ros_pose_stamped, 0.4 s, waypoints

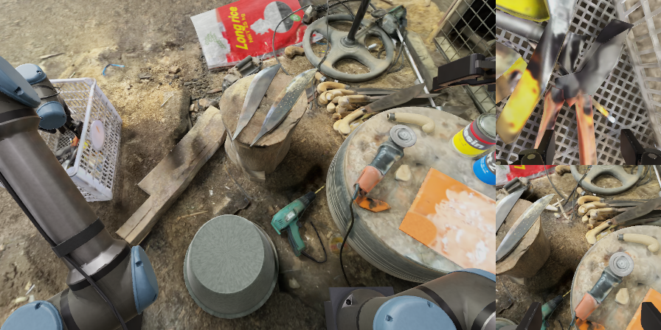R 370 -391 643, 48 0 -88, -2 -100 0, 87. L 642 640 76, -4 17 -98, 25 96 16, 61. Camera 62 -33 982, 44 -1 -90, -1 -100 1
right_pose: {position: {x: 0.3701, y: -0.3907, z: 0.6432}, orientation: {x: -0.969, y: 0.009, z: -0.248, w: 0.000}}
right_gripper: {position: 0.0870}
left_pose: {position: {x: 0.6422, y: 0.6399, z: 0.0761}, orientation: {x: -0.123, y: -0.988, z: -0.083, w: 0.031}}
left_gripper: {position: 0.0605}

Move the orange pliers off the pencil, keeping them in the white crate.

left_pose: {position: {x: 0.6508, y: 0.6416, z: 0.0707}, orientation: {x: -0.089, y: -0.991, z: -0.090, w: 0.031}}
left_gripper: {position: 0.0600}
